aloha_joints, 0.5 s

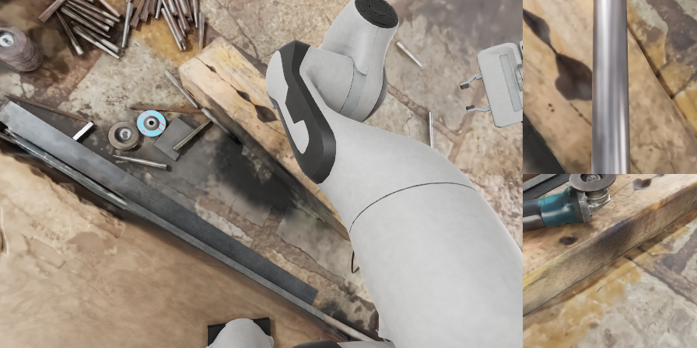R joints -37 61 70 -93 -25 124 -27, 649 -164 355, -11 56 -82, 98 19 0, 49. L joints -8 28 -5 -101 -1 123 19, 621 284 304, -11 -2 -99, 24 -97 0, 16. Camera 390 542 883, 10 -24 -96, -3 -97 24
[-0.140, 0.493, -0.081, -1.766, -0.014, 2.150, 0.340, 0.21, -0.652, 1.059, 1.228, -1.614, -0.431, 2.167, -0.468, 0.63]

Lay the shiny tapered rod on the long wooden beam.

[-0.139, 0.514, -0.026, -1.874, -0.091, 2.302, 0.068, 0.00, -0.653, 1.058, 1.228, -1.616, -0.430, 2.166, -0.469, 0.63]
